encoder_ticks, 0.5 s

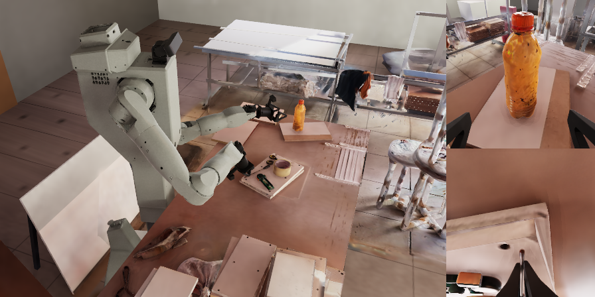R joints -51 -30 89 101 85 41 46, 479 85 45, 31 27 -91, -66 75 0, 4. L joints 6 4 26 -91 2 20 0, 640 558 161, 87 44 -21, 45 -89 0, 89. Camera 550 -1527 1307, -10 82 -56, 99 12 0
1465,1705,3062,3195,3017,2516,2573,4,2113,2098,2343,1013,2067,2277,2049,89

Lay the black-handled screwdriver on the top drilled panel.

1465,1706,3062,3195,3017,2516,2573,18,2113,2098,2343,1013,2067,2277,2049,90
